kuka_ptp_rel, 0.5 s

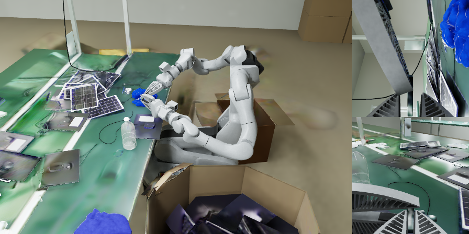R joints -45 -37 -30 -139 94 -60 -40, 508 117 137, 60 71 -36, 76 -65 0, 7. L joints 106 36 -21 -128 33 -29 -24, 525 142 126, 76 -65 1, 0 -1 -100, 26. Camera 129 1623 1037, 11 -82 -56, -99 -14 0

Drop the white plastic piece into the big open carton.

R: PTP_REL {A1 0.00, A2 0.02, A3 -0.01, A4 0.05, A5 -0.09, A6 -0.01, A7 0.01}
R: GRIP(0.0)
L: PTP_REL {A1 -0.15, A2 -0.16, A3 0.25, A4 -0.11, A5 0.31, A6 0.31, A7 -0.15}
L: GRIP(0.0)
